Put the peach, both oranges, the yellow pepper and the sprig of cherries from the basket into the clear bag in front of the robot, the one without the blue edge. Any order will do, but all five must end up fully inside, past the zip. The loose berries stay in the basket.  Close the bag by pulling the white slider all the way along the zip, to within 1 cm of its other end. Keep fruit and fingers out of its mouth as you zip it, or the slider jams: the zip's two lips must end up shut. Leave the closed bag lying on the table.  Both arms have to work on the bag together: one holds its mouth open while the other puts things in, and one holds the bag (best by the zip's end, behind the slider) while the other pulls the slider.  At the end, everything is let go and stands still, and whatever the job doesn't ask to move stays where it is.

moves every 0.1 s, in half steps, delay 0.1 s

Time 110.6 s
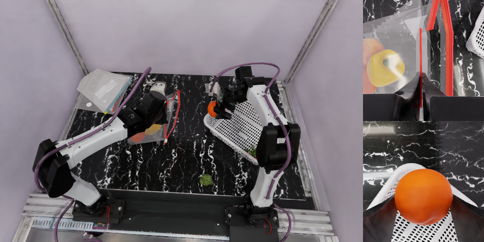C555 R535695407433571520510483598072 L482687395527558577596484479001

R418414450484506545490
R423416455486504545490
R420410458488504546490
R418408458488504546490
R425412463490504544490
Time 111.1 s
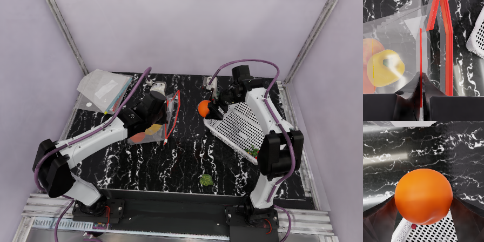C555 R523686400420558517517495598072 L482687395527558577596484479001

R414416469492504543490
R407422479492504545490
R416434485495502538490
R411444499496502536490
R410452511498502535490
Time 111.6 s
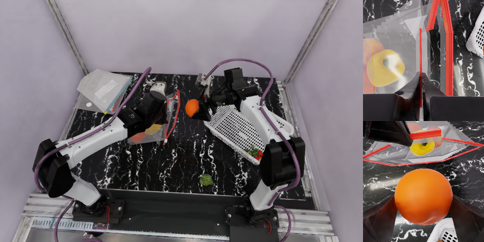C555 R508678395410541516521507598072 L482687395527558577596484479001

R420458511499502531490
R426474510500500527490
R435490512499502523490
R450526506494500518490
R461556499491500513490
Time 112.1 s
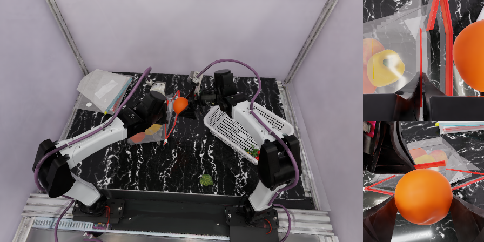C555 R496678396406530516521512597072 L482687395527558577596484479001

R472570494488500511490 L500500500
R475574492490500509490 L500504500
R476554493492498508490 L507494502503500497499
R468550495494498508490 L505502503505500503499
R460544497496498509490 L505510503506500507499
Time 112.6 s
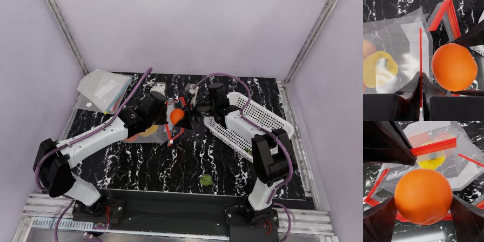C555 R494695394406530514521522595072 L481688395525560576597485479001

R446552497498498509490 L503518503507500513499
R436560497496498507490 L501526504508500517499
R434558499495500505490 L497528505509500519499
R437558503493502506490 L497528505509500519499
R452544505495504505490 L495522505510498514499
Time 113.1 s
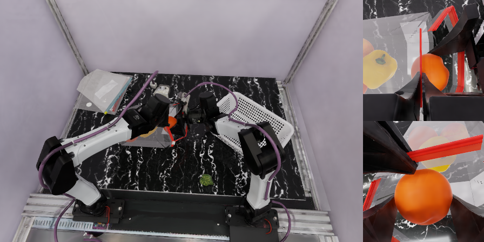C555 R484707392404528510517526595072 L482693394522561576597493478001

R462532505495504503490 L498514507509498510499
R477512508499506504490 L493510506508498508499
R485502508 L496506507508498506499
R489500505499504502516 L495504505507498504499
R490500502498502500516 L497504505507500504499
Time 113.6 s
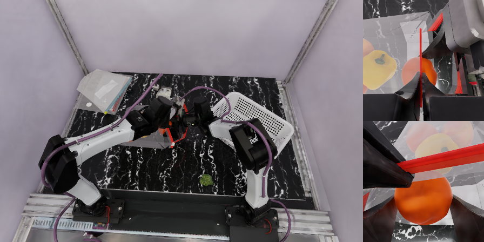C555 R480711392404527510518528594072 L482694395520561577598496478001

R490500502498502500515 L497506505507500504499
R491502498 L502506501
R491500496 L502504501
R491496496
R493494496
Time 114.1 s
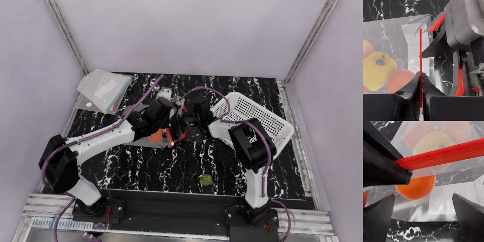C555 R480712393404527512519528594085 L481695395518559578598500478001

R497490495 L504498499
R501488496 L504496499
R520478491 L504496499
R542468486 L504494499
R567456480 L504492499499500494499
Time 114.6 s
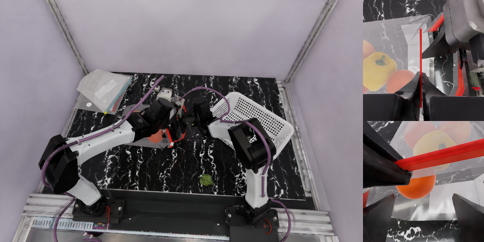C555 R480712393405527512520529594085 L481695395518559579598500478001

R588442475 L502488500498500492499
R587442477504498499500 L497486505498496492499
R593448484502500493500 L493482504498496490499
R592456482502500489500 L489478505496496491499
R595458477499498486500 L488476503495496489499
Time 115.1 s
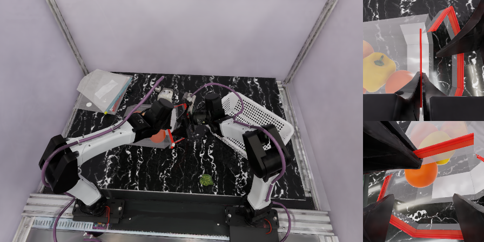C555 R492703390405528513521531593087 L483695395521558578597497477001

R598452478498500484500 L488470503495498489499
R601446482500500482500 L488464503497496486499
R599442482499500480500 L488458501497498486499
R604458477498500476492 L488456501497498486499
R606476470493502473492 L488454501497498486499
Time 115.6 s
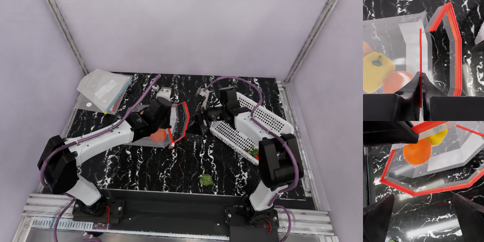C555 R509695389409539515529533590085 L484693395524559577597491477001

R603492467491502471494 L488456501497498488499
R606502468490504467494 L488460501498498490499
R608504472492506465494 L487464499496498493499
R605506473493506465500 L487466499496498493499
R609512474491506463494 L485468499497496495499
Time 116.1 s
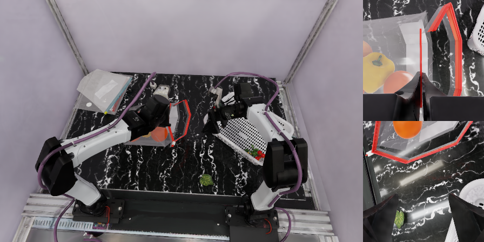C555 R524695386417553515538535585074 L484691395527558577596486477001

R610514471491504461495 L485472499
R607512474491504463500 L484472500
R611516475489504464494 L484472500
R611522473485504463495 L484474500
R607522474485504464500 L485476499
